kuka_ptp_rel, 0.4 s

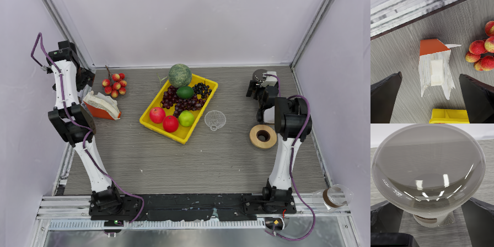R joints -5 128 60 58 0 0, 564 -353 54, 98 -8 -16, -8 -100 0, 83. L joints 17 129 136 -79 -18 -50, 451 469 181, 20 39 -90, 93 -35 5, 84. Camera -170 -1 952, 50 2 -86, 0 -100 -3

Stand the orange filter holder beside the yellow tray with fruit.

R: GRIP(84.2)
L: PTP_REL {A1 0.57, A2 1.66, A3 -8.33, A4 7.00, A5 -0.01, A6 -0.08}
L: GRIP(83.8)
